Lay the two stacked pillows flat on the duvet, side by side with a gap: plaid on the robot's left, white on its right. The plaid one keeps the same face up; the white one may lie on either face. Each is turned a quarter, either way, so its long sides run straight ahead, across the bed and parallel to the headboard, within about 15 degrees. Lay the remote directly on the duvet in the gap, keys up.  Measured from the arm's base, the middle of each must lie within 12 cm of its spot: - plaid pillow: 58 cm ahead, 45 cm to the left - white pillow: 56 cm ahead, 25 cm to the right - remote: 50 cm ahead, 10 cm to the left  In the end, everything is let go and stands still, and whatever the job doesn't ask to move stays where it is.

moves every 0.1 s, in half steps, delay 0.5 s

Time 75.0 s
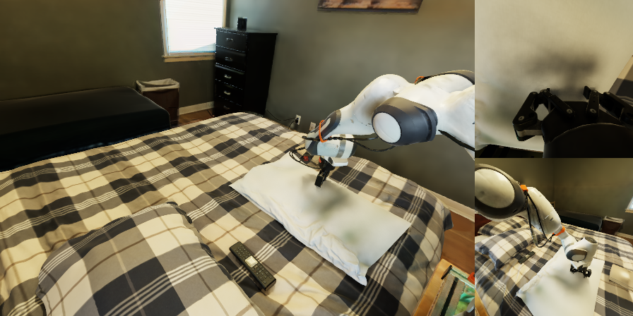C531 R610666464500600501559499581076e602532367

R501494498
R501494498
R499474498
R499456496
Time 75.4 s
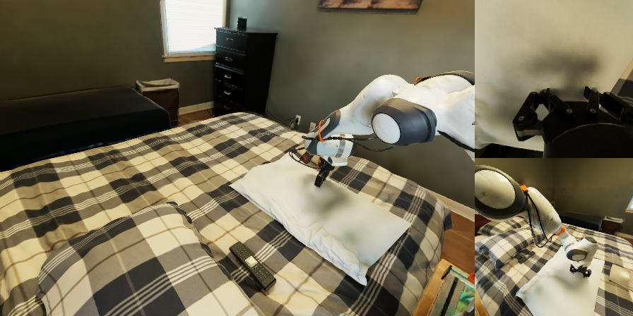C531 R609666464500600500559500581076e602532367

R499414496
R498378492
R498346473
R502328451
R504334430
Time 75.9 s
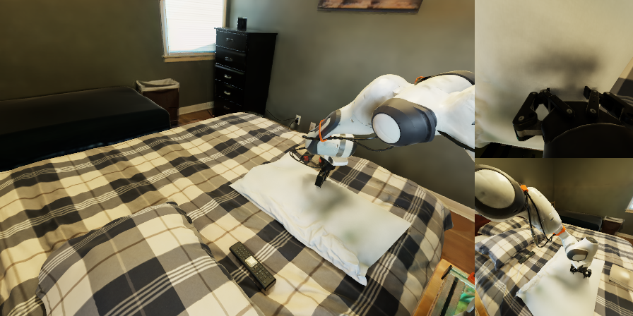C531 R610665464500600500559500580076e602531367

R506346415
R504382417
R504414424
R505452440
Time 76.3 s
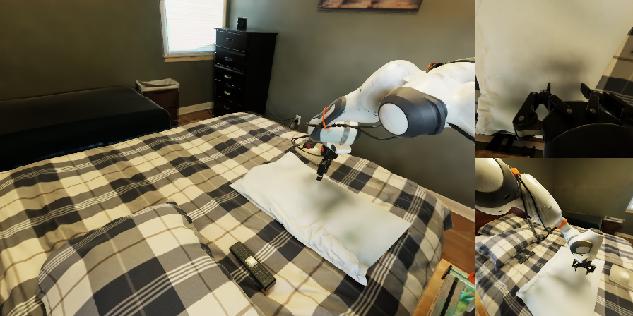C531 R609649467499600501559500581076e602523364

R508480456
R509496468
R509502474
R506500479
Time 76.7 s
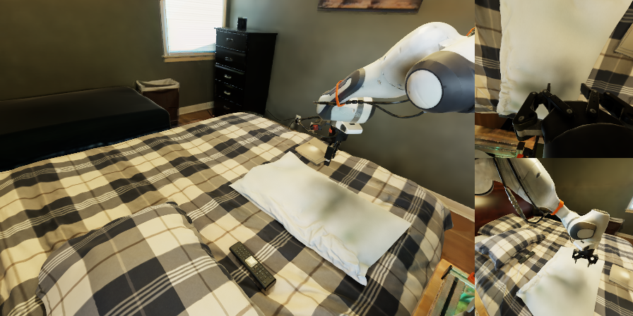C531 R609626461499600501559500581076e604508354

R506498484
R502496487
R502494493
R501496498
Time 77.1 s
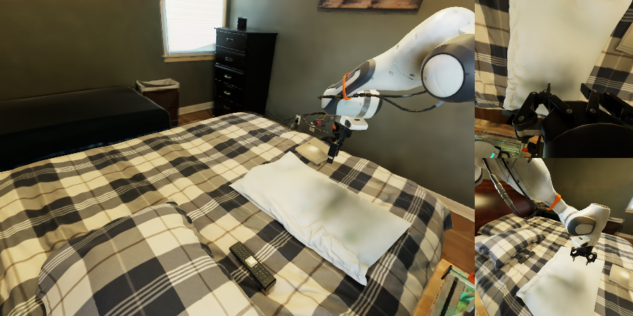C531 R609622457498600500559502581076e605503350

R503498503
R501500504
R501502504
R499504504
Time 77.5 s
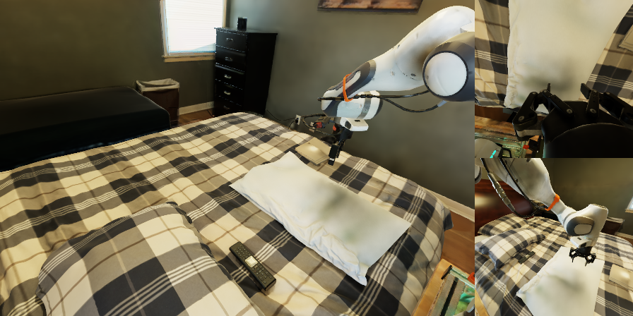C531 R610623454500600498559502581076e605502350

R499502504
R499502504
R499502502
hold
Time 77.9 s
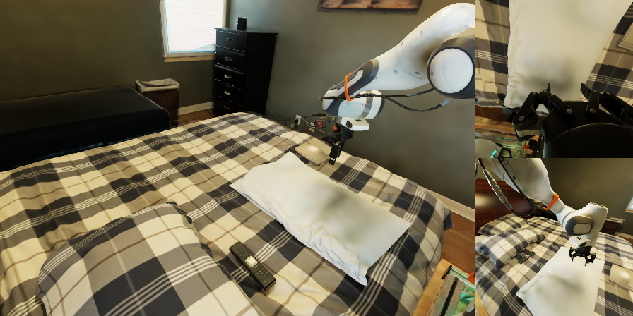C531 R610622454500600499559501581076e606501349

hold
hold
hold
hold
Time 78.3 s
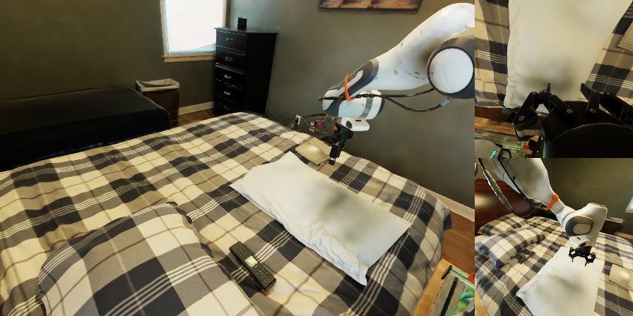C531 R610622454500600500559500581076e606501349

hold
hold
hold
hold
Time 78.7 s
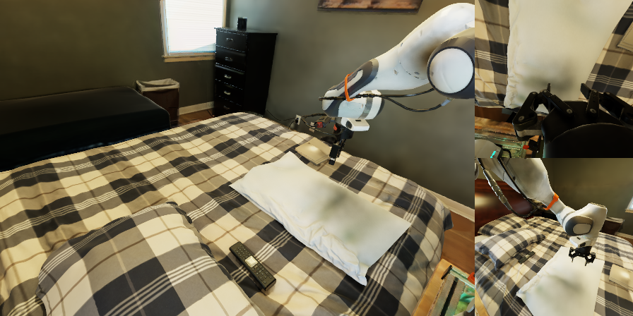C531 R610622454500600500559500581076e606501349

hold
hold
hold
hold
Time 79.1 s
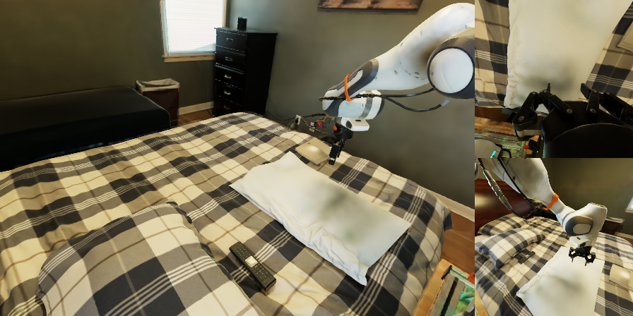C531 R610622454500600500559500581076e606501349

done
